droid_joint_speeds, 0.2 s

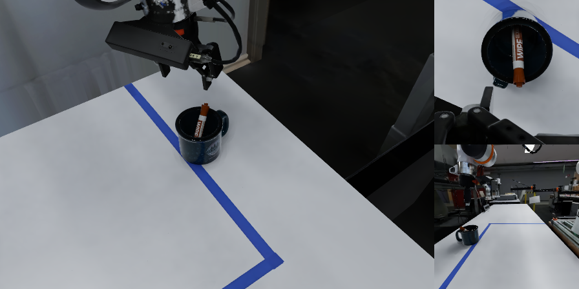R joints -1 18 1 -116 6 143 -35, 633 11 209, 14 7 -99, -50 86 -2, 88. Camera 367 -493 674, 36 54 -76, 83 -56 0

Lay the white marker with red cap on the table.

[-0.04, 0.27, 0.06, 0.20, 0.00, 0.06, -0.10, 0.00]
